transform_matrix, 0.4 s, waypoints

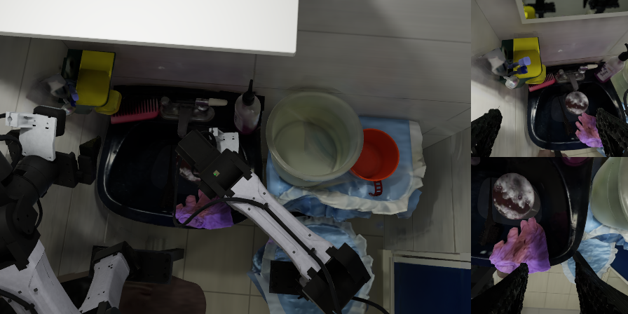R 227 -1 262, 18 -2 -98, 11 -99 4, 48. L 238 272 485, 73 -11 -67, -13 -99 2, 94. Camera 87 -32 1139, 21 2 -98, 8 -100 0
right matrix: 0.977 0.111 0.185 0.227 0.117 -0.993 -0.021 -0.001 0.181 0.042 -0.983 0.262; gripper: 0.048
left matrix: 0.666 -0.135 0.733 0.238 -0.077 -0.991 -0.112 0.272 0.742 0.018 -0.671 0.485; gripper: 0.094

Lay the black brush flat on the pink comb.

right matrix: 0.984 0.087 0.156 0.225 0.094 -0.995 -0.033 0.064 0.152 0.047 -0.987 0.230; gripper: 0.037
left matrix: 0.648 -0.143 0.748 0.238 -0.091 -0.990 -0.111 0.271 0.756 0.004 -0.654 0.492
